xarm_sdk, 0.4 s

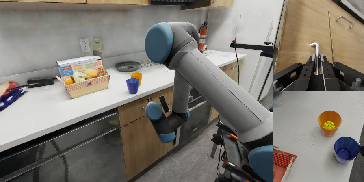R 558 -111 89, 50 -72 -48, -55 16 -82, 8. Camera 148 513 583, 58 -67 -45, -77 -63 -5
arm.set_servo_cartesian([557.9, -110.7, 88.8, -120.5, -18.4, -134.7])
arm.set_gripper_position(83)

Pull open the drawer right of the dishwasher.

arm.set_servo_cartesian([532.4, -102.9, 90.1, -123.2, -21.6, -135.9])
arm.set_gripper_position(3)
